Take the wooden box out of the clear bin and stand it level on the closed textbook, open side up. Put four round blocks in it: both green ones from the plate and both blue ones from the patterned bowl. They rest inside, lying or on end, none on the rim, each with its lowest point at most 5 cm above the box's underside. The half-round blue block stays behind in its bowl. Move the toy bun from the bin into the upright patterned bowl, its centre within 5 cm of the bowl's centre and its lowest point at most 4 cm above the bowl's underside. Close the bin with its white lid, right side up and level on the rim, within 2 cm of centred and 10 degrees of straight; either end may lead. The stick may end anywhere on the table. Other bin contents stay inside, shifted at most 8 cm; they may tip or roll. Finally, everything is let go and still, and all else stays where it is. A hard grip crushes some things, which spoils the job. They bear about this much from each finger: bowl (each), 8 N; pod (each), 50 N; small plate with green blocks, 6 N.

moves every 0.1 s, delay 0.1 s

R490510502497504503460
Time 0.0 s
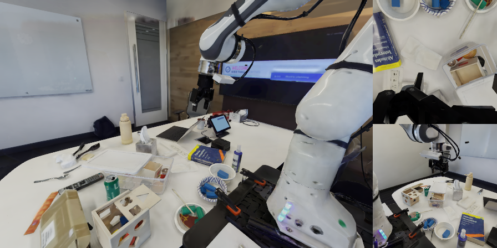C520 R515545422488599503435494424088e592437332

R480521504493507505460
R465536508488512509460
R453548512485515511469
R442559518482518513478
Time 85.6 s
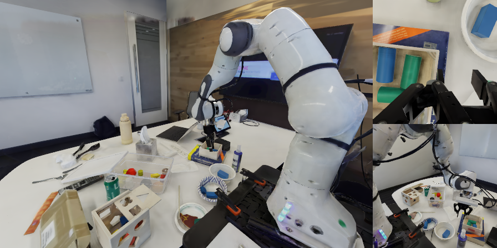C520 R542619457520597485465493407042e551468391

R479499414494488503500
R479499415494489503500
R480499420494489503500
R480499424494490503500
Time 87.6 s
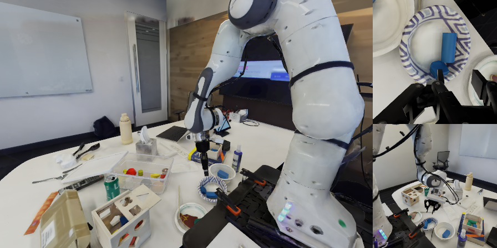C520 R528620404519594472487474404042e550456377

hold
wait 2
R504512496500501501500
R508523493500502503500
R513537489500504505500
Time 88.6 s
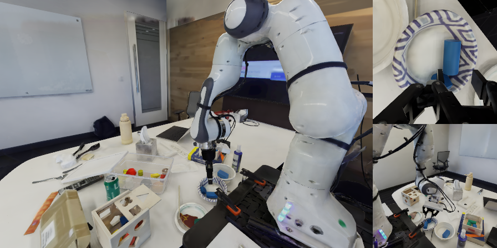C520 R534633400511596474484476404042e549463385

R502535490499503504500
R497528491499502502500
R493524492
R492521493
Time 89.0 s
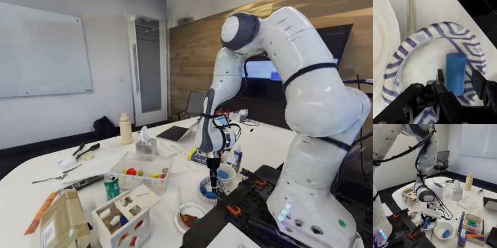C520 R538641397509596474482475405042e549470392

R492520495
R492516497
R492513499
R491511500
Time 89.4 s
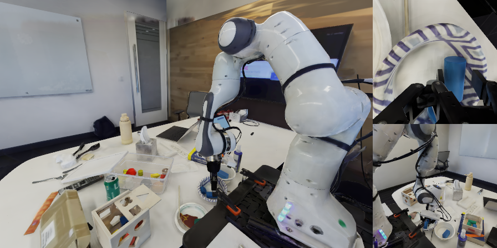C520 R538644396509596474482476405042e548472394

R491509501
R491509500498501502460
R493508500498501502460
R496506500499501501462
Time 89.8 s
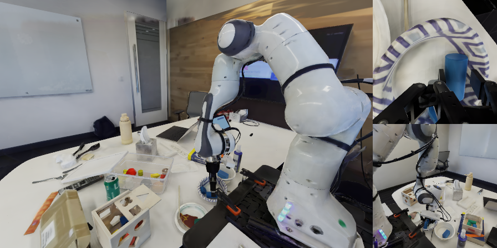C520 R536645396508596473482475405029e549473394

R499504500499500501471
R499503500500500500472
R499503500500499500472
R499503500
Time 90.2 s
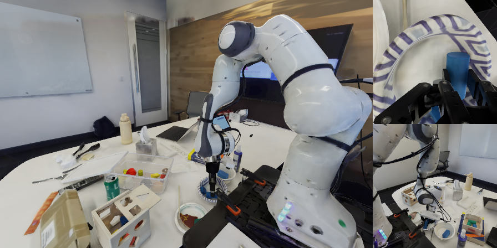C520 R536645396507596473482474405028e550473395

R499503500
R499503500
R499503500
R499503500
R499503500
R499503500
R499503500
R499503500
R499503500
R499503500
R499503500
R498490499
R496477498
R495460497
R495443495
R499437498500498499490
R503436501500496499490
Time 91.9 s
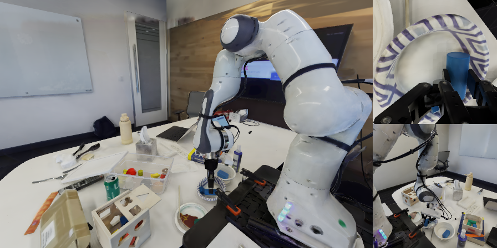C520 R533638398505596473484474405028e551468391

R508444511501491499490
R513453520502486499490
R519461537504479499490
R522465550504475500490
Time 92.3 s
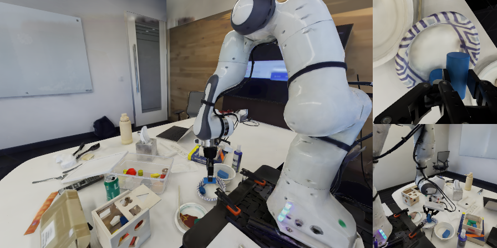C520 R533625405506597477494477403028e556458384

R523468567505469500490
R523470579506465501490
R523476588506462501490
R525481591506460501490
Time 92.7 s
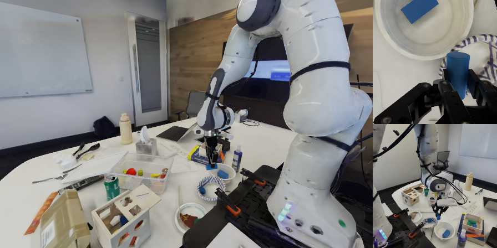C520 R538618428509599487527485405028e560456384

R525489592506460501490
R524496593506459501490
R522502590506461501490
R519504588505462501490
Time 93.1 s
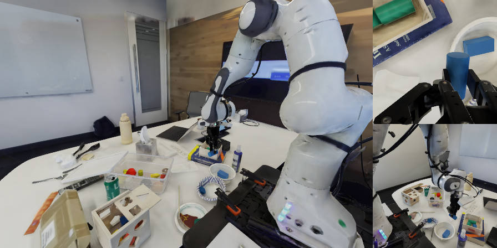C520 R545615456509600499563494423028e566460390

R514504578505466501490
R511504569505470501490
R507503554504476500490
R505501543503481500490
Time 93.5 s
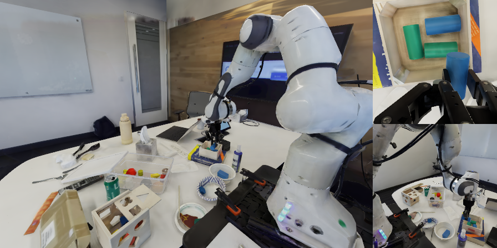C520 R550617479505600507585500447028e571467399

R502500527502488499490
R500498515501493499490
R500497506500496498490
R500496502500497498490
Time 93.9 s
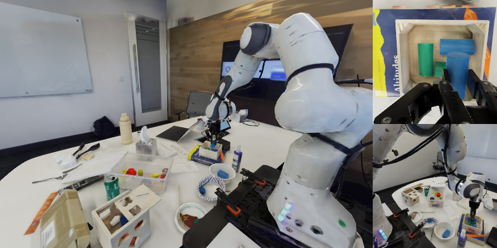C520 R550618484504600509588501453028e573471401

R501495500500498498490
R502495500
R502496499
R502496499
